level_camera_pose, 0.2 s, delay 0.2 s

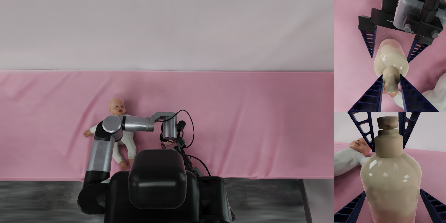R 7 1171 232, -53 10 85, 85 0 53, 97. L 7 1085 228, 0 100 0, -70 0 -72, 31. Camera 1236, 0 94 34, 100 0 0
R502793308447510585585500553097 L502771307500600500430500428031

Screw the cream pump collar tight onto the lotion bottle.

R503793306447510585585500553098 L502771307500600500421500439000
